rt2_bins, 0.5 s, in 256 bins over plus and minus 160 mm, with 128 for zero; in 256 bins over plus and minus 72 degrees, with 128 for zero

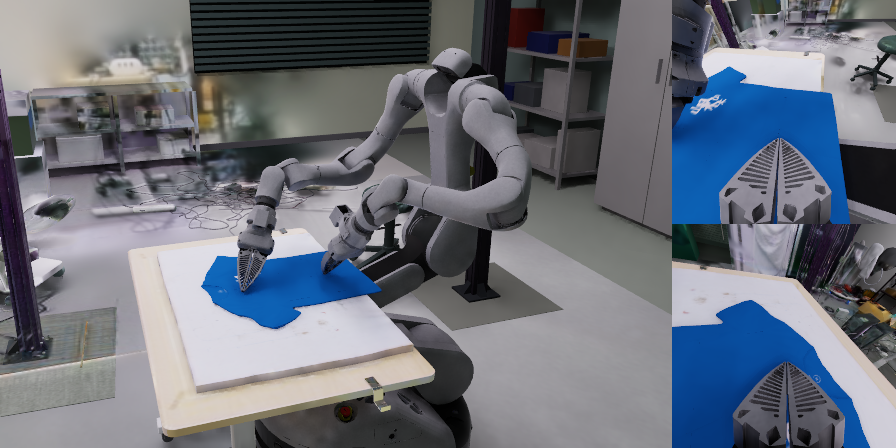R 625 39 38, 42 60 -68, 90 -34 26, 0. L 379 4 38, 23 -61 -76, -96 -27 -7, 0. Camera 961 1686 828, -32 -88 -34, -94 34 0

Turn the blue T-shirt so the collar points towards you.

0 129 129 127 128 128 128 255 129 127 127 128 128 128 255
